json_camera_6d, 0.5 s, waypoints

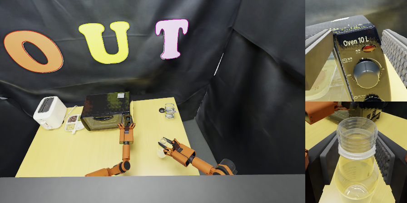R 59 234 767, -64 -20 74, 71 -53 47, 33. L -184 112 937, -12 -75 65, 97 5 23, 52. Base. Camera 971, 0 -66 -75
{"right": {"position": [0.059, 0.234, 0.767], "rotation": [-0.296, -0.823, -0.485, 0.707, -0.530, 0.468], "gripper": 0.033}, "left": {"position": [-0.184, 0.112, 0.937], "rotation": [0.209, -0.662, -0.720, 0.971, 0.053, 0.233], "gripper": 0.052}, "base": [0.000, 0.000, 0.000]}

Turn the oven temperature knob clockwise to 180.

{"right": {"position": [0.059, 0.261, 0.797], "rotation": [-0.294, -0.824, -0.484, 0.707, -0.528, 0.470], "gripper": 0.030}, "left": {"position": [-0.185, 0.138, 0.966], "rotation": [0.212, -0.663, -0.718, 0.970, 0.055, 0.235], "gripper": 0.054}, "base": [0.000, 0.000, 0.000]}
